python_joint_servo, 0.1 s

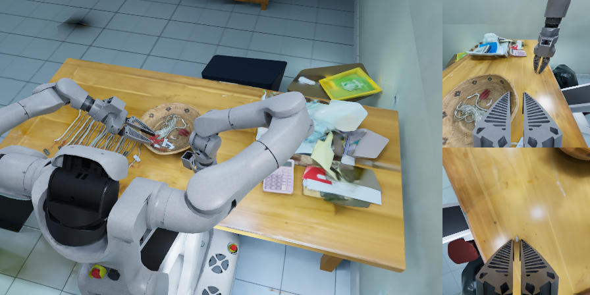R joints 32 -39 -128 -125 108 -56 -25, 317 -124 15, 0 1 -100, 94 -33 0, 16. L joints 51 77 33 -107 -42 9 -61, 434 135 146, 7 -79 -61, -100 -9 -1, 31. Camera -274 -334 1150, 58 15 -80, 25 -97 -1
right.servo_j([0.552, -0.672, -2.237, -2.180, 1.892, -0.970, -0.429])
right.gripper.move(0.016)
left.servo_j([0.882, 1.348, 0.580, -1.869, -0.725, 0.162, -1.067])
left.gripper.move(0.031)

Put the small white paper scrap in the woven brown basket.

right.servo_j([0.549, -0.662, -2.237, -2.175, 1.904, -0.970, -0.443])
left.gripper.move(0.032)
